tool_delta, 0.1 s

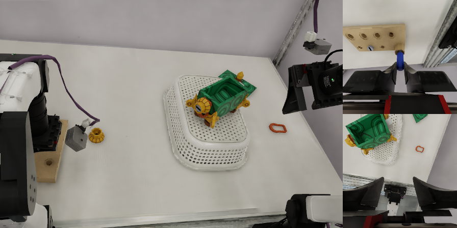R 413 464 537, -19 82 54, 94 0 33, 91. L -228 626 426, -1 100 -1, 6 -1 -100, 21. Camera 731, 14 71 69, 98 -19 0

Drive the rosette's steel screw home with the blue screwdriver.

R500500500500500500501 L501498505500500500479
